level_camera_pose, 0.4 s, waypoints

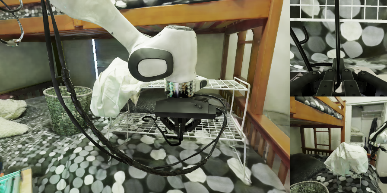R 108 298 498, 7 98 19, 97 -2 -25, 7. Camera 538, -1 29 96, 100 4 0
R527574375507598519597498475007

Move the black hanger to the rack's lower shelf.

R530579377509598517596496472000
